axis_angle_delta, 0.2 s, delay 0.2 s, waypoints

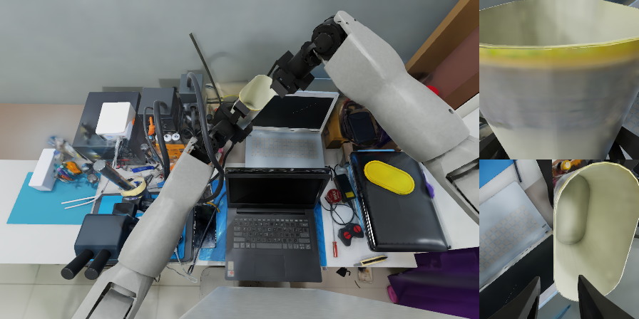R 647 -52 384, 8 39 -92, 56 74 37, 32. L 628 51 283, 82 -47 -32, -57 -76 -32, 76. Base. Head 0 64. Camera 160 58 916, 43 -1 -90, 2 -100 2

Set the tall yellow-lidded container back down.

right position: 0.1 1.4 -4.8; rotation: -0.54 -0.80 0.28 0.5; gripper: 3.2
left position: -0.1 0.0 0.0; rotation: -0.24 0.87 -0.43 0.2; gripper: 5.5
base: 0.0 0.0 0.0
